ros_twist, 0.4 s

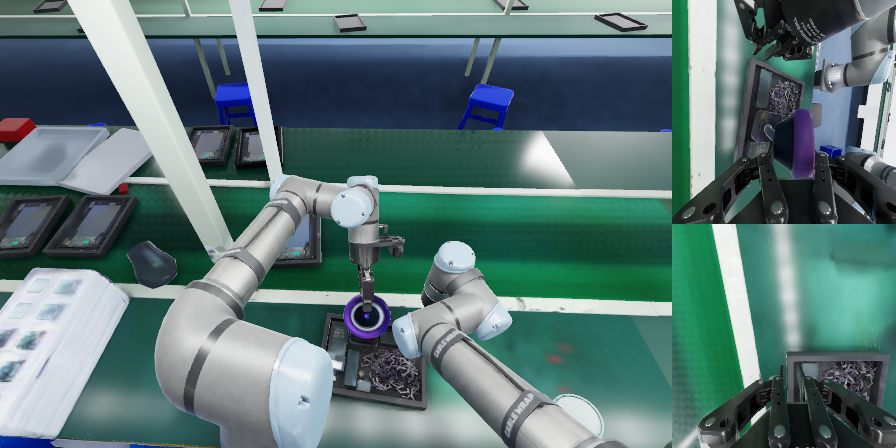R 458 -222 91, 0 0 -100, -99 11 0, 23. L 450 -46 191, -61 -6 -79, -78 -8 62, 52. Camera 64 0 965, 64 4 -76, 4 -100 -2

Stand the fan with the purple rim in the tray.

right_twist: {linear: {x: -0.001, y: 0.000, z: -0.001}, angular: {x: 0.00, y: 0.00, z: 0.00}}
right_gripper: {position: 0.022}
left_twist: {linear: {x: 0.001, y: -0.002, z: -0.048}, angular: {x: 0.00, y: 0.00, z: 0.00}}
left_gripper: {position: 0.012}
